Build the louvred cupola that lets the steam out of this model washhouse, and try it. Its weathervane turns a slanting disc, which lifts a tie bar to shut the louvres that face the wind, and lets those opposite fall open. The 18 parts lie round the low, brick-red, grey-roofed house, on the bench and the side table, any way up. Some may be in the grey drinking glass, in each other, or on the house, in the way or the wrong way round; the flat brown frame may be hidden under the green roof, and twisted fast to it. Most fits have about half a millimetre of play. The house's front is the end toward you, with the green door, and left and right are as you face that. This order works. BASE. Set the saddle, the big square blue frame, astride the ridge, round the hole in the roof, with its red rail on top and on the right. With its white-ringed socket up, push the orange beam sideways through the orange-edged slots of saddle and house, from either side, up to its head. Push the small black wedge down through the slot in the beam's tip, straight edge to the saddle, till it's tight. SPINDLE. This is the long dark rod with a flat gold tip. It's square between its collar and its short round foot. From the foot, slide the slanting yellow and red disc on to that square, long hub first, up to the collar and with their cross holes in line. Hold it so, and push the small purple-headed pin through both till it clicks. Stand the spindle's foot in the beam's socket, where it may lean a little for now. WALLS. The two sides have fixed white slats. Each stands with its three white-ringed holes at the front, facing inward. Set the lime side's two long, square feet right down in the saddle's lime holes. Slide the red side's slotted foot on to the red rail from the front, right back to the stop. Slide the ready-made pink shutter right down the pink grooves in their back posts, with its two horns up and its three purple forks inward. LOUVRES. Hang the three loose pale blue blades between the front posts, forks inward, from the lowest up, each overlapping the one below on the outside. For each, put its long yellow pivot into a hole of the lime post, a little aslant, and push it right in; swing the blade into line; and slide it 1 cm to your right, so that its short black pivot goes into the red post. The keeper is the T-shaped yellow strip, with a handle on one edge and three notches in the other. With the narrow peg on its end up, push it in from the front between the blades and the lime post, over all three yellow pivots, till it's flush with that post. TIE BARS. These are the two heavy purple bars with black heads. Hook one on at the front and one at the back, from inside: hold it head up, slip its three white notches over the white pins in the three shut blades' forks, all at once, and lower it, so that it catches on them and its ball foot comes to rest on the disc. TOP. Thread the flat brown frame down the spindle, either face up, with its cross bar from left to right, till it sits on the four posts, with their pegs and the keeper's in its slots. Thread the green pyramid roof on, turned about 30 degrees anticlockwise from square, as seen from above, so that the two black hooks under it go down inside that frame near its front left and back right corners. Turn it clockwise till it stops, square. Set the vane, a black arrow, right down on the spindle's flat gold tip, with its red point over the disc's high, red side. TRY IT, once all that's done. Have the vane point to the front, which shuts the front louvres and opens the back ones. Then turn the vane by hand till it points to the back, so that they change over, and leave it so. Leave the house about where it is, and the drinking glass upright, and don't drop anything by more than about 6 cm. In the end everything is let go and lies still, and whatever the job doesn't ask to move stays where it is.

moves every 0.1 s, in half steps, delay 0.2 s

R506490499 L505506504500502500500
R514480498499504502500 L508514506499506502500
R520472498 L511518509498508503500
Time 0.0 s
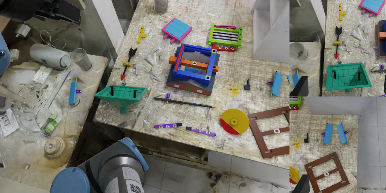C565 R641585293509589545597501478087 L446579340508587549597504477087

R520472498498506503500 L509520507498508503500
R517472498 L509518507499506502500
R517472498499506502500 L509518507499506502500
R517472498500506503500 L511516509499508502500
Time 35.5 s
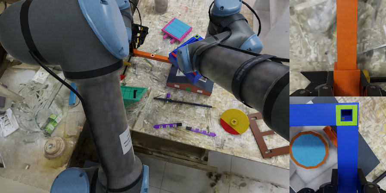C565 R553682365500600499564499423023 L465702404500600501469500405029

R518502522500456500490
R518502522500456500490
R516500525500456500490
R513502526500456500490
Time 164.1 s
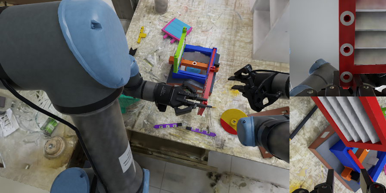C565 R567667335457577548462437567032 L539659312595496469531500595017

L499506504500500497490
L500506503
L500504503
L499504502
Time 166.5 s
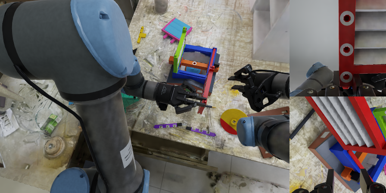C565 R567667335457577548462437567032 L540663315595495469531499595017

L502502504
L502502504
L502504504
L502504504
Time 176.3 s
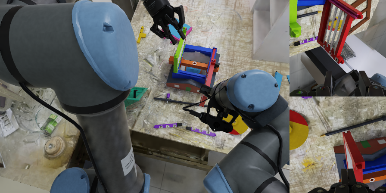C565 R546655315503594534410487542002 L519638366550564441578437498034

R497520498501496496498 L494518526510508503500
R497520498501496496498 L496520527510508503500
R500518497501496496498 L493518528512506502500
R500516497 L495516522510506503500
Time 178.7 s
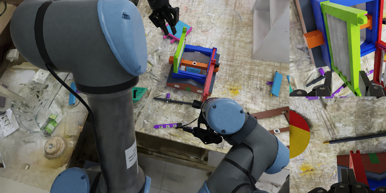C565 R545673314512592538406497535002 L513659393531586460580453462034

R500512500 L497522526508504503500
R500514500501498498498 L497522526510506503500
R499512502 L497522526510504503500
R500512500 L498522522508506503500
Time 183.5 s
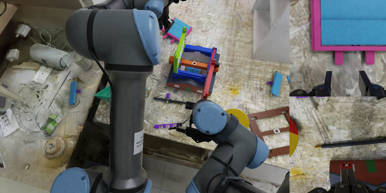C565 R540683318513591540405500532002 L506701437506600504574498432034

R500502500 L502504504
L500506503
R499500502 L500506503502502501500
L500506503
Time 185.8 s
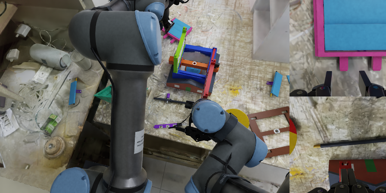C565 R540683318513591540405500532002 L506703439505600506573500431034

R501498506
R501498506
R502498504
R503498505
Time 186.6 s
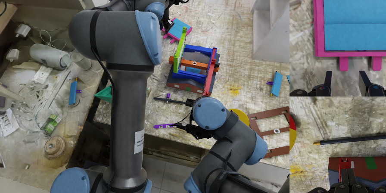C565 R541682320513591540405500532002 L506703439505600506573500431034

R501498506
R502498507
R503498505
R503498505
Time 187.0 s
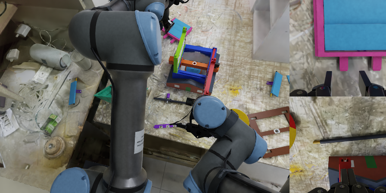C565 R541682321513591540405500532002 L506703439505600506573500431034

R502500504
R501498506
R502498504
R503498505
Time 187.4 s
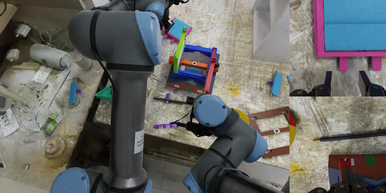C565 R541682322513591540405500532002 L506703439505600506573500431034

R503498505
R502498507
R501498506
R502500504
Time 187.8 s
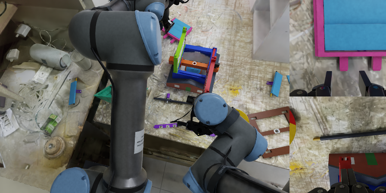C565 R542681323513591540405500532002 L506703439505600506573500431034

hold
hold
hold
hold
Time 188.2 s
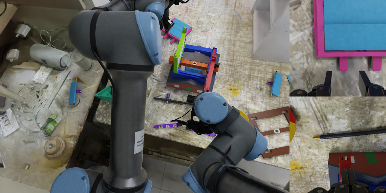C565 R542681323513591540405500532002 L506703439505600506573500431034

R502498507
R504494514
R507494521
R507494521
R508496519
R508494519
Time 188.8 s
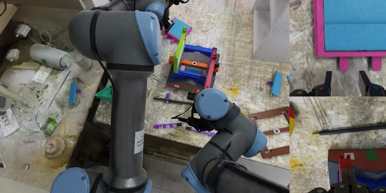C565 R543680326513591540405500532002 L506703439505600506573500431034

R508494519
R507494521
R505494517
R506498515
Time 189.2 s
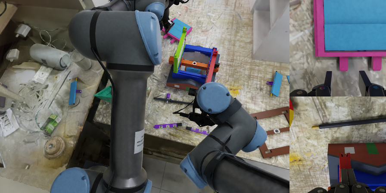C565 R544679330513591540405499532002 L506703439505600506573500431034

R508500516
R508502519
R507500521
R507500521
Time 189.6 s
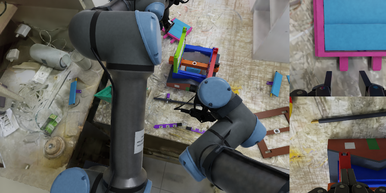C565 R545679333513591540405500532002 L506703439505600506573500431034

R508500522
R507500521
R507500521
R507500521
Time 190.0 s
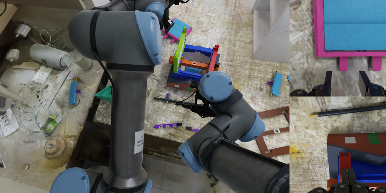C565 R547679337513591540405500532002 L506703439505600506573500431034

R506500518
R506500518
R506500518
R506500518
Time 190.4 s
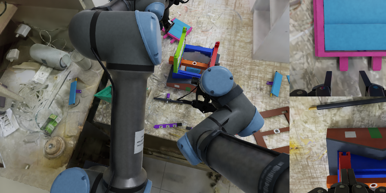C565 R548679341513591540405500532002 L506703439505600506573500431034

R506500515
R504500514
R504500514
R504500511
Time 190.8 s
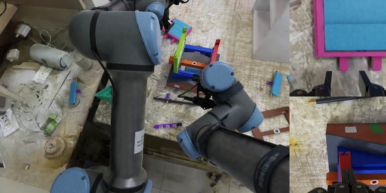C565 R549679344513591540405500532002 L506703439505600506573500431034

R504502511
R503502510
R503500510
R502500507
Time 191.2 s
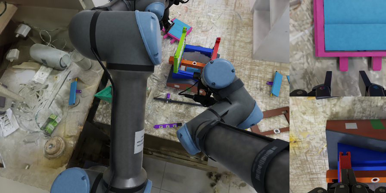C565 R549679346513591540405500532002 L506703439505600506573500431034

R503500505
R502502504
R503500505
R501500506
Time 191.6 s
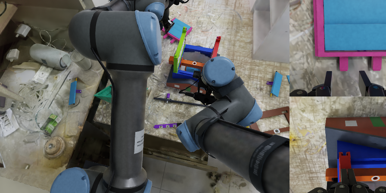C565 R550679347513591540405500532002 L506703439505600506573500431034

R502500507
R501500506
R502502504
R502500504
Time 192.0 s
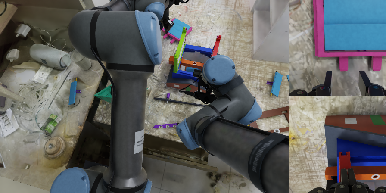C565 R550679348513591540405500532002 L506704439505600506573500431034

R502502504
R503500505
R502502504
R502500504
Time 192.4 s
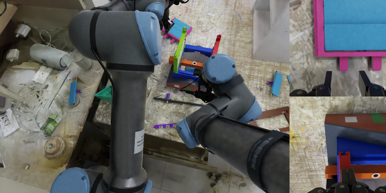C565 R550679349513591540405500532002 L506704439505600506573500431034

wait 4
R500500503
R502500504
R503500505
R503500505
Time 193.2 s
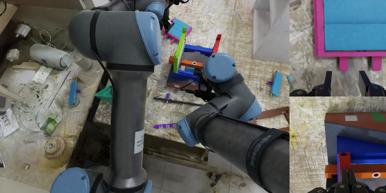C565 R551679350513591540405500532002 L506704439505600506573500431034

R501500506
R501500506
R502500504
R503500505
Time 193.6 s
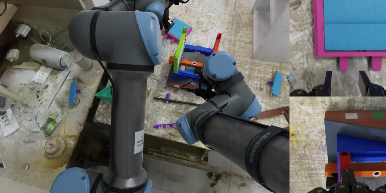C565 R551679351513591540405500532002 L506704439505600506573500431034

R502500504
R502500504
R502500504
hold
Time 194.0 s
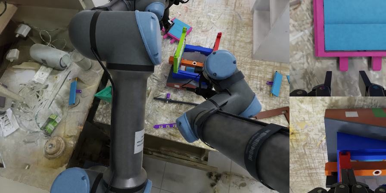C565 R551679352513591540405500532002 L506704439505600506573500431034

R500500500
hold
R500500497
hold
L500508500
L502516501
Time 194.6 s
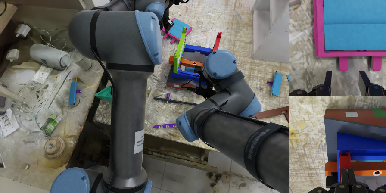C565 R551679352513591540405500532002 L506704439505600506573500431034

L502522501
L503522502501500498500
L502520504
L502522501
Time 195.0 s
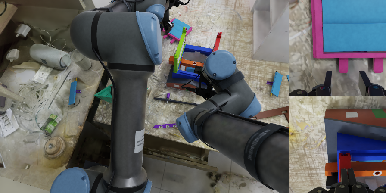C565 R551679351513591540405500532002 L506707439506600506573500431034

L500522500
L499516502501500498500
L500516500
L499514502
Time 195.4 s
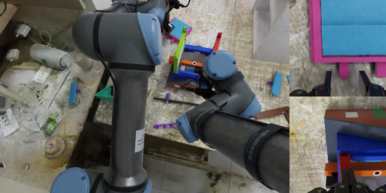C565 R551679351513591540405500532002 L507710439506600507572500431034

L499516502
L500514503
L500510503501500498500
L500508503
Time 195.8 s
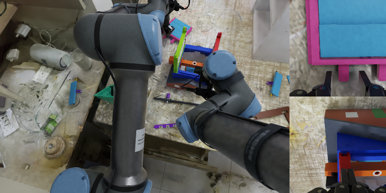C565 R551679351513591540405500532002 L507713439507600507572500431034

L499508502
L498508503
L498508503
L499506504
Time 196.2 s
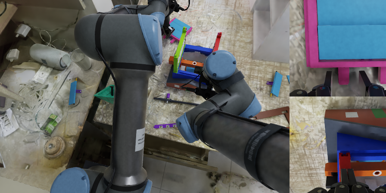C565 R551679351513591540405500532002 L507715439507600507572500431034

L499506502
L499504502
L499504502501500498500
L499506502
